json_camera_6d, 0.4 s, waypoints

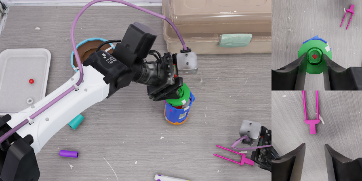R 342 181 772, -36 20 91, 40 -85 35, 40. L 107 -3 748, 85 21 49, 3 90 -44, 30. Camera 856, -4 -42 -90
{"right": {"position": [0.342, 0.181, 0.772], "rotation": [-0.839, -0.495, -0.226, 0.404, -0.845, 0.351], "gripper": 0.040}, "left": {"position": [0.107, -0.003, 0.748], "rotation": [0.529, -0.382, -0.758, 0.025, 0.900, -0.436], "gripper": 0.030}}

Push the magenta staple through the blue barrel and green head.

{"right": {"position": [0.334, 0.188, 0.780], "rotation": [-0.827, -0.484, -0.284, 0.369, -0.851, 0.374], "gripper": 0.039}, "left": {"position": [0.115, -0.005, 0.734], "rotation": [0.467, -0.368, -0.804, -0.009, 0.907, -0.420], "gripper": 0.017}}
